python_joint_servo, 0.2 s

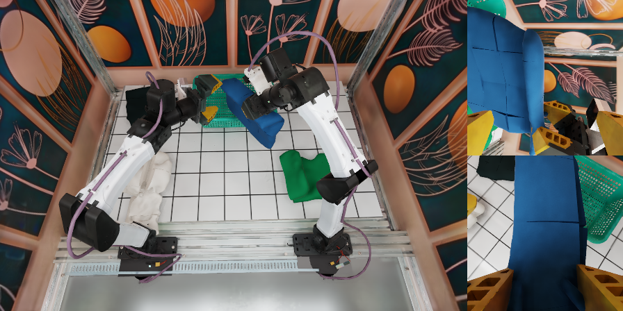R joints 35 106 135 -82 -3 -4, 350 -68 341, 46 36 -81, 61 -79 -1, 51. L joints -25 80 75 -9 26 -85, 367 50 364, 60 -77 -21, 14 -17 98, 91. Camera -165 5 946, 49 0 -87, -2 -100 -1
right.servo_j([0.608, 1.857, 2.351, -1.435, -0.050, -0.065])
right.gripper.move(0.051)
left.servo_j([-0.432, 1.399, 1.315, -0.149, 0.462, -1.481])
left.gripper.move(0.091)

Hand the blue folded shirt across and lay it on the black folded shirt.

right.servo_j([0.614, 1.838, 2.350, -1.416, -0.042, -0.065])
right.gripper.move(0.035)
left.gripper.move(0.092)
